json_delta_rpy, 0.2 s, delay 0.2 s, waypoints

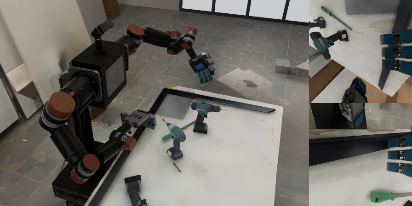R 237 -60 38, 0 1 -100, -71 -70 0, 84, tips -100 -51 144, -127 -152 145, -100 -170 142, -71 -184 139. L 579 438 208, 52 -76 -39, -19 34 -92, 57, tips -101 59 139, -110 132 142, -82 147 139, -51 155 133. Camera 871 -1475 1294, -28 78 -56, 94 34 0

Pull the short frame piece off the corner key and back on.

{"right": {"position": {"x": 0.0, "y": 0.1, "z": 0.1}, "rotation": {"roll": 0.3, "pitch": -0.4, "yaw": -0.1}, "grip": 0.62, "thumb": {"thumb_x": 0.0, "thumb_y": -0.3, "thumb_z": -0.1}, "index": {"index_x": 0.9, "index_y": 1.2, "index_z": 0.1}, "middle": {"middle_x": 0.8, "middle_y": 1.2, "middle_z": 0.0}, "ring": {"ring_x": 0.6, "ring_y": 1.0, "ring_z": 0.0}}, "left": {"position": {"x": -25.6, "y": 12.0, "z": -100.0}, "rotation": {"roll": 27.9, "pitch": 13.2, "yaw": -10.7}, "thumb": {"thumb_x": 0.2, "thumb_y": 0.6, "thumb_z": -0.3}, "index": {"index_x": 0.5, "index_y": -0.8, "index_z": -0.2}, "middle": {"middle_x": 0.3, "middle_y": -0.5, "middle_z": -0.2}, "ring": {"ring_x": 0.9, "ring_y": -1.6, "ring_z": -0.7}}}
